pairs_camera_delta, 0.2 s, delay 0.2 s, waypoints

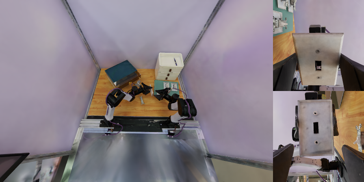R 205 22 913, -76 -56 35, 0 53 85, 85. L 151 -19 936, 89 -40 24, 1 -50 -87, 69. Camera 954, 0 -50 -86

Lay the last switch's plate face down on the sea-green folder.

R: position x=+1 y=+0 z=+1 rotation rx=+0.3 ry=-0.3 rz=+0.0 grip=+1 | L: position x=+0 y=+2 z=+3 rotation rx=-0.3 ry=-0.2 rz=-0.1 grip=-13
